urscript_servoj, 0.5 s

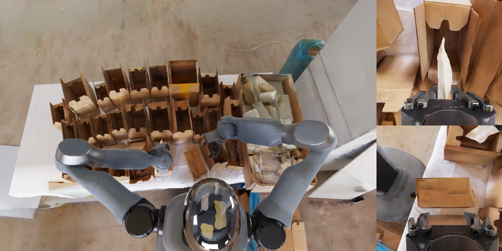R joints -124 -65 76 107 54 -20 -39, 364 -25 242, -11 23 -97, 90 44 0, 67. L joints 139 33 -78 -133 48 18 70, 392 237 214, 50 16 -85, -27 96 3, 24. Camera 4 54 1440, 39 3 -92, 7 -100 0
servoj([-2.1667, -1.1284, 1.3181, 1.8726, 0.9484, -0.3468, -0.6816]) # right
rq_move(89) # right
servoj([2.4236, 0.5768, -1.3539, -2.3193, 0.8357, 0.3123, 1.2137]) # left
rq_move(195) # left

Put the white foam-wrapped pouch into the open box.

rq_move(93) # right
servoj([2.5751, 0.6850, -1.2895, -2.2302, 0.8699, 0.4223, 1.1589]) # left
rq_move(220) # left
